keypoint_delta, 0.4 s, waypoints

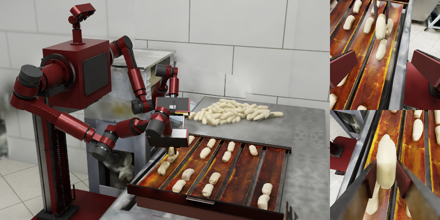R 28 732 1504, 13 81 57, 99 -5 -16, 28. L 31 691 1654, -6 73 -68, -100 0 8, 92. Camera 860, 0 34 94, 100 0 0

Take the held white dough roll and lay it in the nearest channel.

R453500372514501499504502492 L500504501499500500499502500
